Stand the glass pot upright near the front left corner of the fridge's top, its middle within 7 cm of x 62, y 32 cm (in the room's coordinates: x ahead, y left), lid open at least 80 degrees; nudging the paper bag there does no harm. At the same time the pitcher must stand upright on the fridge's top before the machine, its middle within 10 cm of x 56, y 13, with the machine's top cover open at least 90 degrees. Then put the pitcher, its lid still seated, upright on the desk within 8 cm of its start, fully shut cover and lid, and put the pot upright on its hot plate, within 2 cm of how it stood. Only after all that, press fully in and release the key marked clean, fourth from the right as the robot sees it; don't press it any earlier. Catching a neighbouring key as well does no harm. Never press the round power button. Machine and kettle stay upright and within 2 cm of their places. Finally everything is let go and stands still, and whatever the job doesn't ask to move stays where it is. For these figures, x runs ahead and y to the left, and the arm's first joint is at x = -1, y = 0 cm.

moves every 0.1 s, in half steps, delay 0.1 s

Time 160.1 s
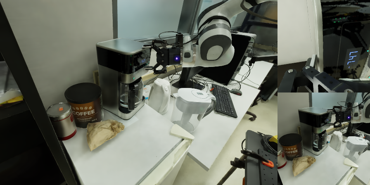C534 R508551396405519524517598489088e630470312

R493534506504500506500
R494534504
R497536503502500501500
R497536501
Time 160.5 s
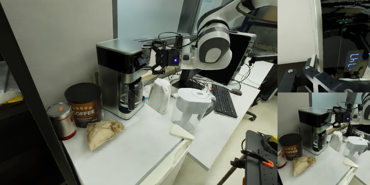C534 R507551397404514525512599492088e629471312

R495536502500500500500
R495536502502500501500
R494536504
R492536503501500503500
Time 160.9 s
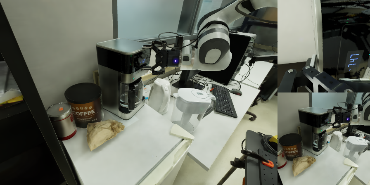C534 R507551397404512525511599493088e629471313

R489534506503500503500
R486534508
R483534511505498504500
R480532512505498504500
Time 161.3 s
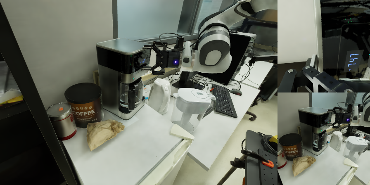C534 R507551397404509526508599494088e629471313

R479532511
R480532512
R481532510
R481532510503500499500
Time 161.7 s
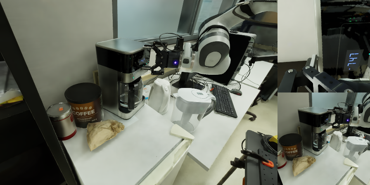C534 R507550397403507525506600495088e629471313

R484530509
R484528509
R486526508
R487524506
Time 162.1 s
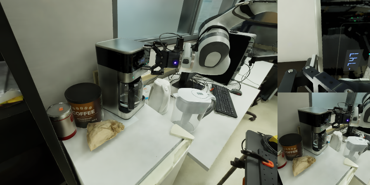C534 R507550397403506525505600496088e629471313

R487524506
R487524506
R487524506
R487524506
R487524506
R487524506
R487524506
R487524506
R487524506
R487524506
R487524506
R487524506
R487524506
R497518501495500490500
R507512498490500481500
R511500494488500476500
R513484494486500475500
R524478484486500482500
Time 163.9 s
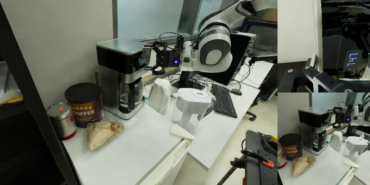C534 R508551397404514526513599493088e630470312

R536474473488498487500
R548470461490498492500
R558470450490498494500
R561468444491498496500
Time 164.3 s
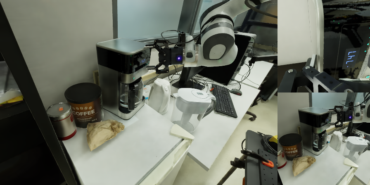C534 R511550396406520526519598491088e633469310

R556468445491496496500
R550468449493496497500
R539472455493496497500
R533474459494496500500
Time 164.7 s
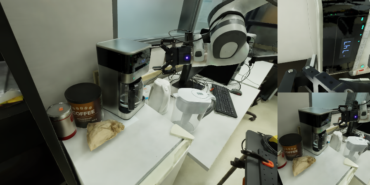C534 R517549392406523526520597489088e639465308

R528476462494496500500
R527476463494496500500
R527476465494496498500
R527476465494496498500
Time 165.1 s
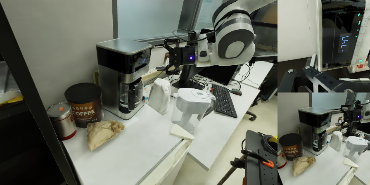C534 R520548389406523526521597488088e642464306

R526474467494496498500
R520476471494498500500
R517476474494498500500
R511478477494498500500
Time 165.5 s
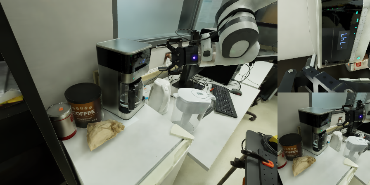C534 R522548388406524525522597488088e644463305

R511480478494498500500
R508480480494496500500
R510480480494496500500
R509480482
